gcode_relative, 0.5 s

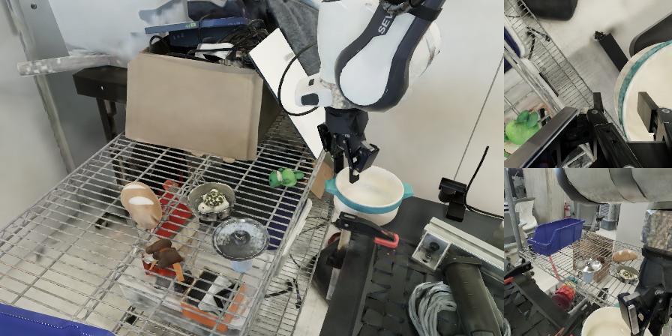R 392 -238 82, -13 -8 -99, -86 51 7, 40. Camera 286 401 564, 36 -71 -61, -89 -45 0

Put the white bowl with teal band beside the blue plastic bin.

G91 G1 X0.9 Y-0.9 Z-1.0 A-0.2 B0.0 C0.2 S0.0
